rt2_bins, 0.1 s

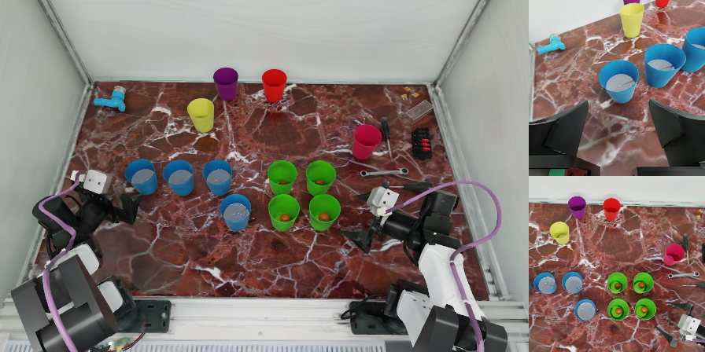R 218 -218 108, 50 82 -28, -86 46 -21, 90. L 282 341 109, 92 -35 -19, -37 -93 -9, 90. Camera -170 -6 923, 52 0 -86, 1 -100 1

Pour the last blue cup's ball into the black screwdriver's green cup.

0 128 128 128 127 128 128 0 128 128 128 128 128 128 1
